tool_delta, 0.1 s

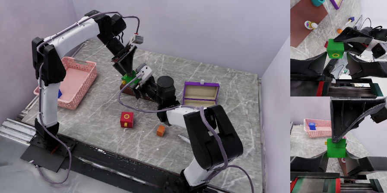R -50 600 562, -73 1 69, 66 -26 70, 54. L -75 573 584, 64 67 -38, 36 -70 -62, 74. Camera 799, 0 78 62, 100 1 0

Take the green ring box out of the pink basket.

R500514497481501522459 L530502465508527495497
